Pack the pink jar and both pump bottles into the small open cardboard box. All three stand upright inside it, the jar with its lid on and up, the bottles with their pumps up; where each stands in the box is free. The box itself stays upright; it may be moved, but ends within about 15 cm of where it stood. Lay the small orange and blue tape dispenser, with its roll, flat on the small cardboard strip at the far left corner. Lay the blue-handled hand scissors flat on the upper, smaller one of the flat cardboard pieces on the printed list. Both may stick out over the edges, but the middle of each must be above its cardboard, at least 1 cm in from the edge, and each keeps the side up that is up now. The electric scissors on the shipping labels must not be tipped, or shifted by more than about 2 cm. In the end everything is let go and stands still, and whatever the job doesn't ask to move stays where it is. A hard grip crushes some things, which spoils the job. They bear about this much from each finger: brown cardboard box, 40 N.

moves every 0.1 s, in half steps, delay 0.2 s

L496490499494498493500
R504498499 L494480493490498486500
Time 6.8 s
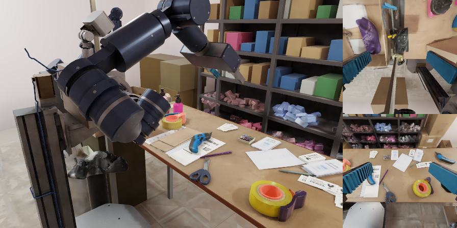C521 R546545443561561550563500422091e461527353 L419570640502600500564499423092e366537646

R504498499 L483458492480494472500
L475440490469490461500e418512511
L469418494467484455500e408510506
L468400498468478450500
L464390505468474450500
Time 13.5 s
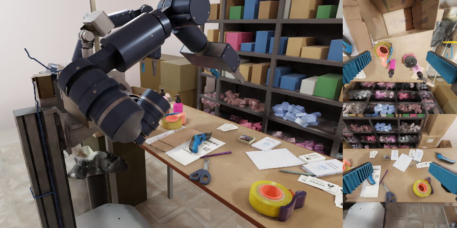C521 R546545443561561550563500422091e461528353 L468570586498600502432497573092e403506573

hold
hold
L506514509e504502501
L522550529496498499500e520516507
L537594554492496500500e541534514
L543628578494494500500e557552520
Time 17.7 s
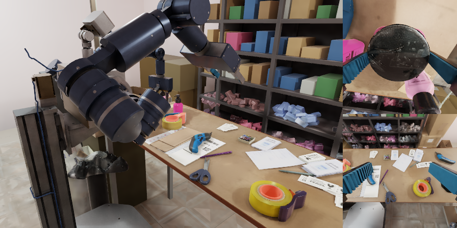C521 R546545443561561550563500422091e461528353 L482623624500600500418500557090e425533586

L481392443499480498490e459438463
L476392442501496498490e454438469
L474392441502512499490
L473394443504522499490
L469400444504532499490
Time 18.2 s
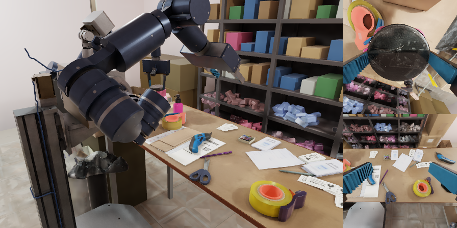C521 R546545443561561550563500422091e461528353 L477594608502600499409502542090e416518575

L471416454504532499490
L476432463502528499490e464468497
L485454475502520499490e473478507
L492472486502512499490
L497488495
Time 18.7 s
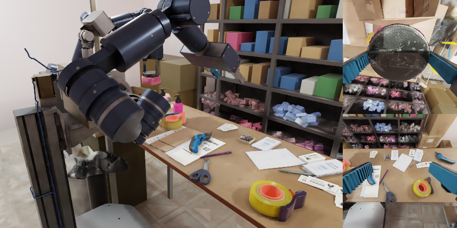C521 R546545443561561550563500422091e461528353 L470572596502600502424500565090e406509569

hold
hold
hold
L496500493498498499490e492494500
L486502477496494499490e477484500
L475504459494490502490e463476500
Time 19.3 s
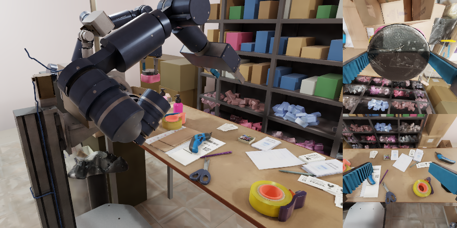C521 R546545443561561550563500422091e461528353 L469569594502600502426500567090e404507569

L464506443495488503490e450470499
L455508433499490502490e439466497
L449508431500494500490e433466497
L448508437502496499490e437470498
L458506451504498501490e451480501
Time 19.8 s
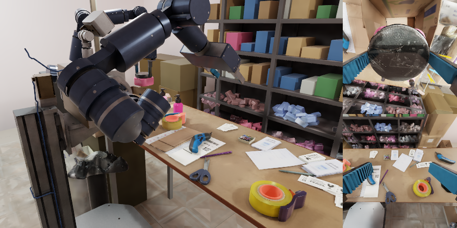C521 R546545443561561550563500422091e461528353 L460571580500600498420501560090e393500569

L473502470e471490501
L491500490e487496499
hold
hold
hold
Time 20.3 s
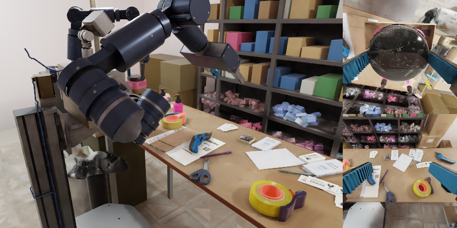C521 R546545443561561550563500422091e461528353 L452573571499600500419500559090e383496569

hold
L500514500
L500526500
L501552502
L501576502
L501590502502502499490
L501598502
L501594502
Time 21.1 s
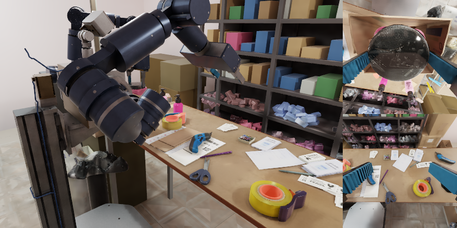C521 R546545443561561550563500422091e461528353 L452586571500600500419500558090e384496569

L500588500498502501490
L500576500
L500564500
L494560502503500503490
L491558504505500505490
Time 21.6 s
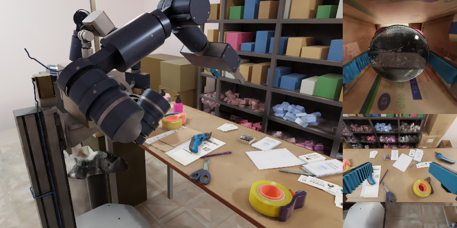C521 R546545443561561550563500422091e461528353 L452609572500600500420500560090e391500570

L484556510509500512490
L479556514513500517490
L484546508510500514490
L489536505506500509490
L493528504e519514509
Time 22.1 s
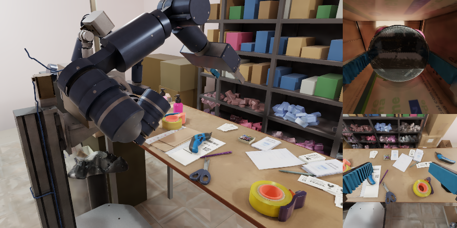C521 R546545443561561550563500422091e461528353 L449625574491599508421488560090e400505567

L494522502e513508519
L498512501501502502514
hold
hold
hold
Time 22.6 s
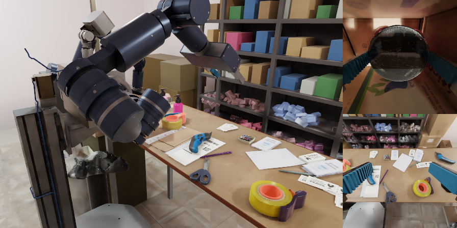C521 R546545443561561550563500422091e461528353 L448630575488599510421484559093e404508567

hold
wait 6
L500488500
L500478500
L503458497497500497500
L507440496496500493500
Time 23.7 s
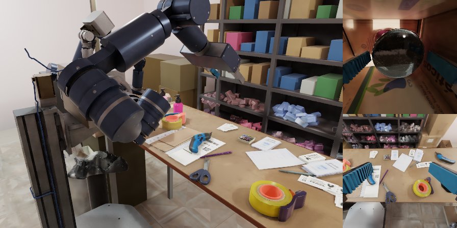C521 R546545443561561550563500422091e461528353 L448629574487599510421483559093e403508567

L513422494493498489500
L516408492491500488500e448466530
L518394491490500486500e444466529
L518386489490500486500
L511398493494500491500
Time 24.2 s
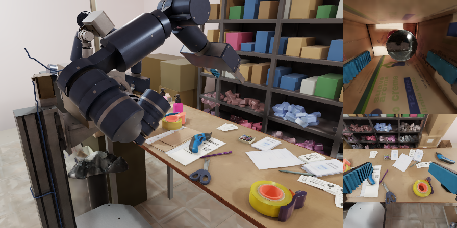C521 R546545443561561550563500422091e461528353 L450609573495600504420494560093e393501571

L504412499
L509436510502508501484
L513458517505516503484
L532474543511532503478
L549482568516546504481
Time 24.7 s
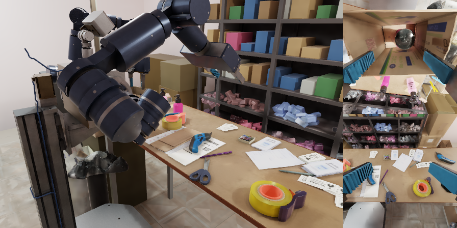C521 R546545443561561550563500422091e461528353 L454585573500600501423499564080e386497574

L547488570518550512486
L543492567520554520490
L530494552519550524500
L518494537519542526500
L510496522514528521500
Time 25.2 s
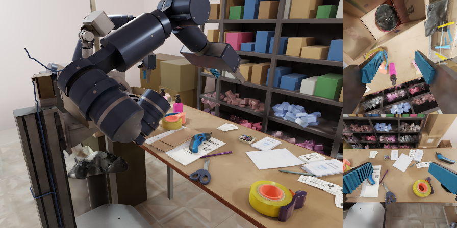C521 R546545443561561550563500422091e461528353 L465580590494598519461480590052e400505577

L503498510508516514500
L501498504503508505500
hold
hold
hold
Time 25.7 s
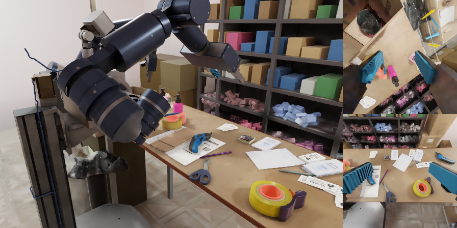C521 R546545443561561550563500422091e461528353 L467579594485594530483468593052e410513575

L501502502e502502501
L502508506497502503500e505504503
L503516510489506505500e508506506
L504524514485508504500e507506511
L507528517483510505500e510508514
L509532520480512503500e513512517
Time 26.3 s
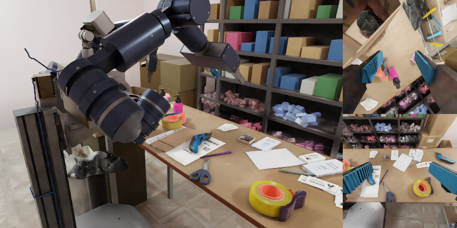C521 R546545443561561550563500422091e461528353 L467581596484595526487472595052e411514575

L511536526477512500500e513512519
L515536533475512498500e516514521
L518534539476514494500e519518524
L518534545477514490500e515516525
L522528552478512487500e515520527
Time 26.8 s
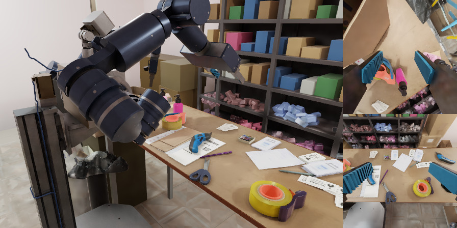C521 R546545443561561550563500422091e461528353 L470591603485599507501493600052e415518580

L526526559481512484500e518522528
L526524566484514479500e513520527
L525516572490512478500e511518526
L522510575494510477500e509518527
L518508578498510476500e509516525
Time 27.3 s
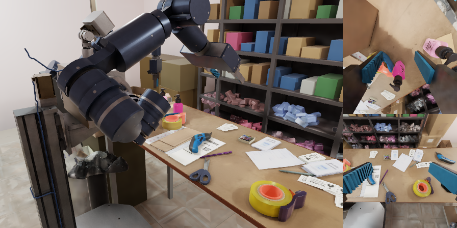C521 R546545443561561550563500422091e461528353 L477597619500600491516509598052e419523588

L517502578502508477500e508516523
L513498571505508480500e506516521
L509498564506506484500e505514519
L506496554505504486500e503512518
L502496539503504489500e501508512
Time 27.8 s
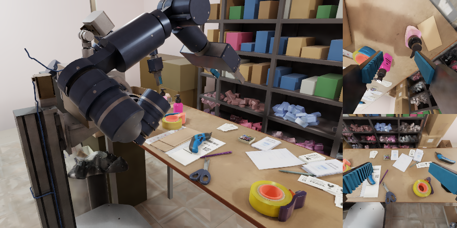C521 R546545443561561550563500422091e461528353 L481598639520598490528504596052e421527594

L500498523503502495500e502504506
L500500508e501502502
hold
hold
hold
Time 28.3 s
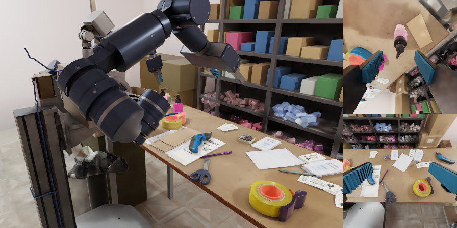C521 R546545443561561550563500422091e461528353 L481597646526596492530500595052e422530596

hold
L504512501
L508524500500498500500
L514540498
L518554497500498500500
L514544496
L508530498
L504516499500500500460
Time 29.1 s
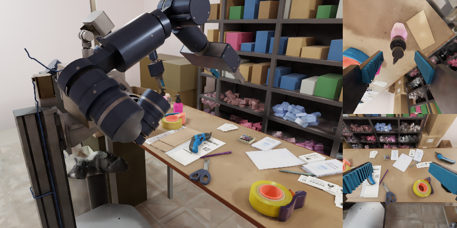C521 R546545443561561550563500422091e461528353 L485606646526596493529499596052e424533596

L500504500500500500460
L500500500500500500467
L500500500500500500477
L500500500500500500477
L500500500500500500477
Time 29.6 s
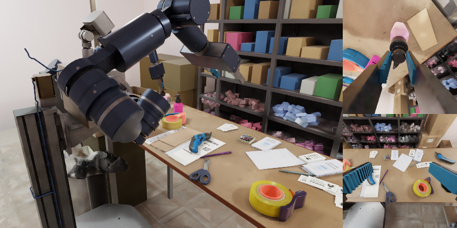C521 R546545443561561550563500422091e461528353 L485609646526596493528500596023e425534596

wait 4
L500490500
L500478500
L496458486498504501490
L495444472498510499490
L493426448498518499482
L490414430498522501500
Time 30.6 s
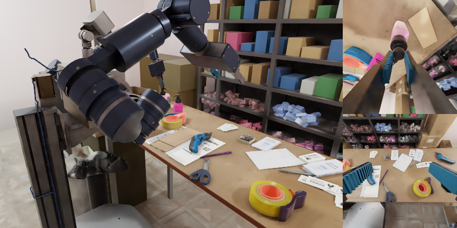C521 R546545443561561550563500422091e461528353 L485603644526596491531500595009e424532596

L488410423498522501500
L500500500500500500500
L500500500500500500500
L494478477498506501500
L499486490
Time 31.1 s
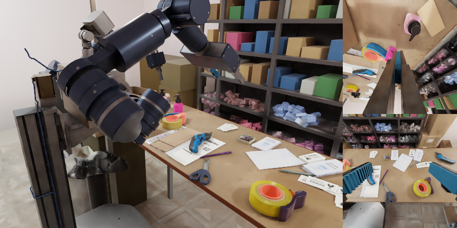C521 R546545443561561550563500422091e461528353 L484589633525596487542502591000e421526591

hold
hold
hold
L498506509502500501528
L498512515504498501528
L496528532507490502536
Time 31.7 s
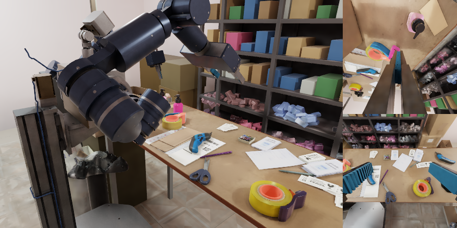C521 R546545443561561550563500422091e461528353 L483587631524596486544502590007e421525590

L494538547511484503522
L493540552504488501505
L493538552495496497500
L493528537495498497500
L497518521496500499500
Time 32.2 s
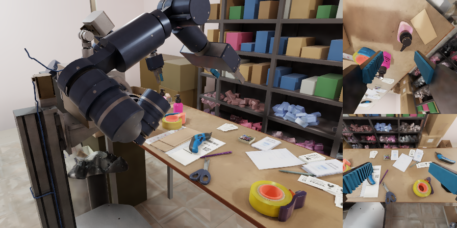C521 R546545443561561550563500422091e461528353 L482595641524597492537498593051e422527591

L500508508
hold
hold
hold
L503510497
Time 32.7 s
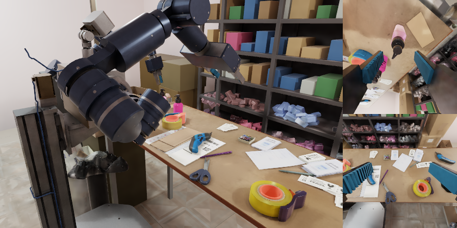C521 R546545443561561550563500422091e461528353 L481598646525596491536500593051e422530598

L507522494
L510540491
L514554490
L513544493
L509530496
L504516499500500500460
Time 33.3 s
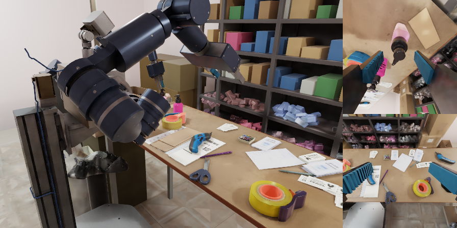C521 R546545443561561550563500422091e461528353 L484607644525596490536500593051e424533596

L500504500502500499460
L500500500502500499468
L500500500500500500476
L500500500500500500476
L500500500500500500476
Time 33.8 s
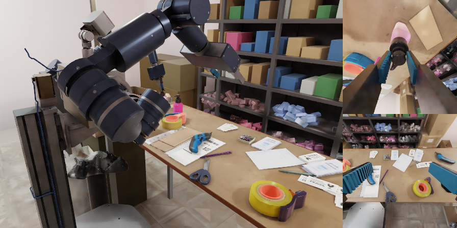C521 R546545443561561550563500422091e461528353 L484610644525596491536499593025e425534595

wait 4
L500490500
L500480500
L499460488498496501490
L496442478498492501490
L491424459498490501490
L489412441498488501490
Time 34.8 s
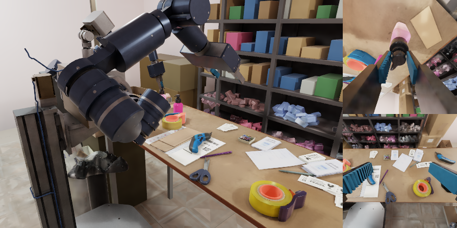C521 R546545443561561550563500422091e461528353 L484605642525596490534501594025e424531593

L488406433498488501490
L487406429498488501490
L487406429498494501490
L487406427
L489410426500510500490e465460476
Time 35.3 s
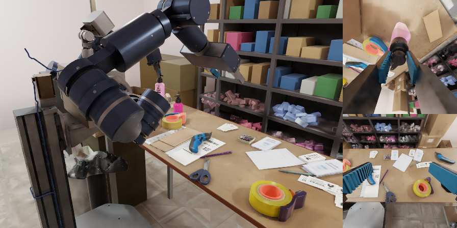C521 R546545443561561550563500422091e461528353 L481581625525596491523503597025e419521581

L491414426502520499490e464462489
L490428440501524498490
L493444450501528498490
L495464466502522499490
L497478480502514499490
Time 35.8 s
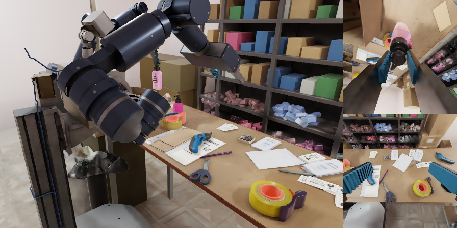C521 R546545443561561550563500422091e461528353 L478559606524596487538503593025e412513576

L500490492499506498490
hold
hold
hold
L500494492e495496495
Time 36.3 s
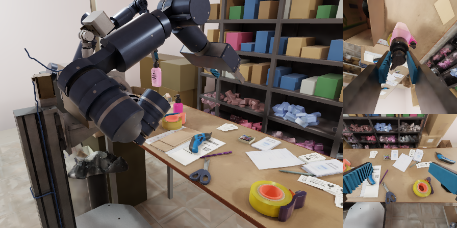C521 R546545443561561550563500422091e461528353 L478555603523596486546502589025e411511576

L495484474499494498490e480482480
L491474449497488495490e461466461
L483468428497488495490e443458449
L475470412497488497490e431458444
L464480404500488500490e424462437
L457494406505490503490e423470436
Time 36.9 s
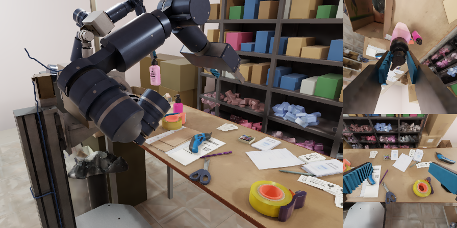C521 R546545443561561550563500422091e461528353 L475549589527595485538504592025e401505568

L458504418507492502490e429480442
L463508437509496502490e443488455
L476508463507498502490e464494472
L491502488e487498489
hold
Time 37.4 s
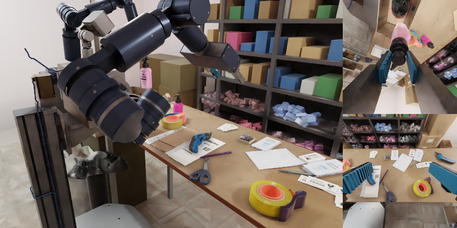C521 R546545443561561550563500422091e461528353 L465549568526596491531500595024e384498554

hold
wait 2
L501510502
L501520502
L501544504498500499490
L502564506
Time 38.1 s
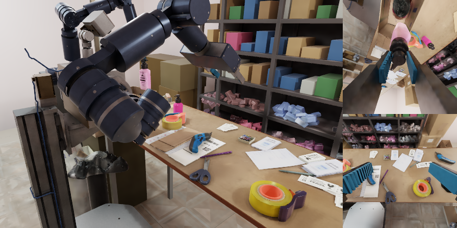C521 R546545443561561550563500422091e461528353 L464551568526596492530500595024e383498553

L500576506498500499490
L499584504496500499490e487494506
L499590502497498497490e487492512
L499596502497500495490
L499586502
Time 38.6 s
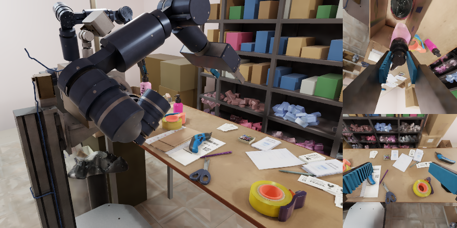C521 R546545443561561550563500422091e461528353 L464571569527596490530502595024e380498551

L498574501498498499490
L500566500
L500560500
L503560497502500501490
L507558494505500505490e529510509
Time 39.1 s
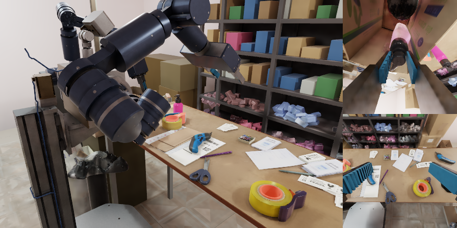C521 R546545443561561550563500422091e461528353 L464592570529595487530503595024e381498553

L507550494504500507490e528510513
L507544494504502507490
L505534497
L504524499
L502512499501500502514
